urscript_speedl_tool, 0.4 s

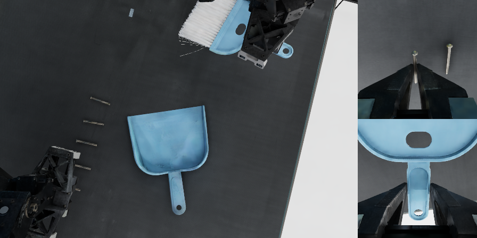R 154 600 228, 8 100 -5, 50 0 87, 24. L -214 662 -40, 1 100 6, 26 -6 96, 2. Camera 693, -1 99 14, 100 1 0

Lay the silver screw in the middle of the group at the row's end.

speedl(in_tool([0.000, 0.000, 0.000, 0.00, 0.00, 0.00]), a=5) # right
rq_move(255) # right
speedl(in_tool([0.001, 0.001, -0.002, 0.00, 0.00, 0.00]), a=5) # left
rq_move(193) # left
